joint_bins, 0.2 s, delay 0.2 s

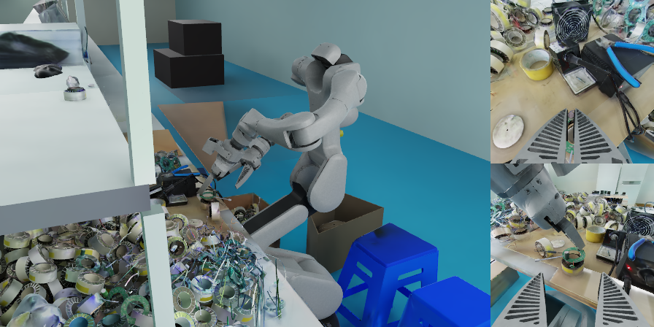R joints -142 1 -3 -153 -17 -30 29, 362 -94 80, 79 38 -47, 44 -90 0, 99. L joints 14 42 92 -125 -115 30 60, 480 -56 74, 47 -32 -82, -57 -82 0, 10. Camera 912 1626 816, -32 -88 -34, -94 34 0

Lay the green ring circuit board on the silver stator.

128 128 128 128 128 128 128 213 128 128 130 128 129 126 127 12
